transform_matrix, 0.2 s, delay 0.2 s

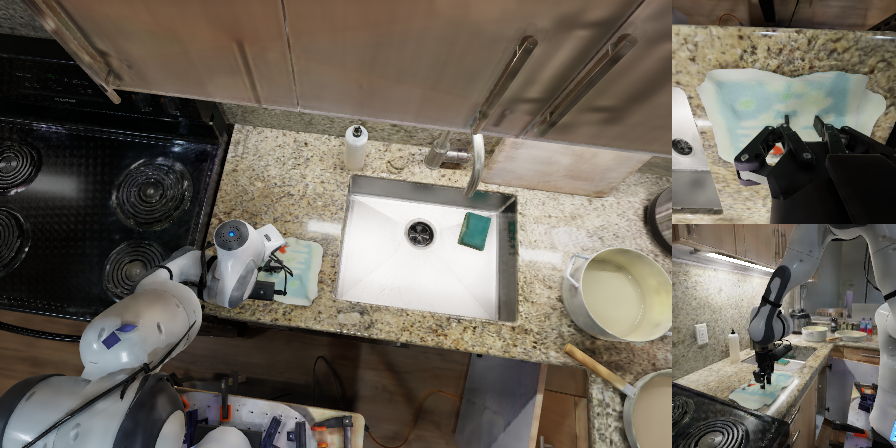R 477 -22 23, -2 -1 -100, 0 100 -1, 46. Camera 294 -253 1131, 30 3 -95, 12 -99 0
matrix: -1.000 -0.005 -0.022 0.477 -0.004 1.000 -0.010 -0.022 0.022 -0.010 -1.000 0.023; gripper: 0.046

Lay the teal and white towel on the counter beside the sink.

matrix: -1.000 -0.014 -0.004 0.484 -0.014 1.000 0.002 -0.023 0.004 0.002 -1.000 0.017; gripper: 0.000
